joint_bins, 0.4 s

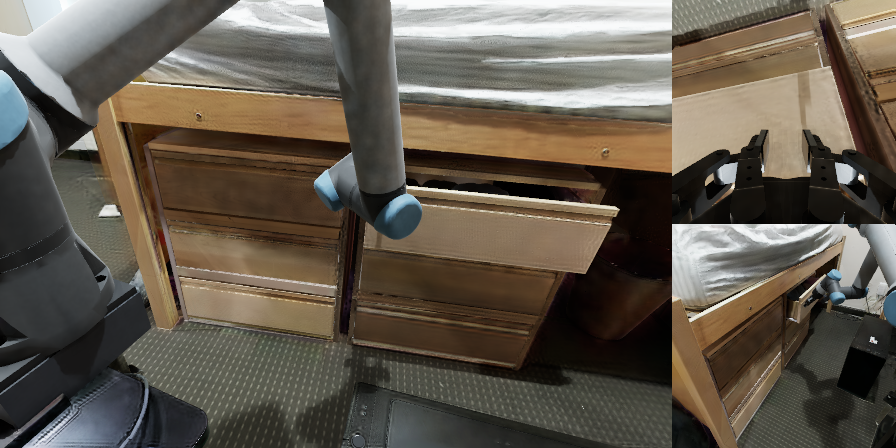R joints -220 -33 107 -193 -70 148, 652 -257 -524, 57 -3 -82, 5 100 0, 31. Camera -135 -374 -128, 83 28 -49, 34 -94 4

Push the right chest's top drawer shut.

133 133 118 127 128 134 92
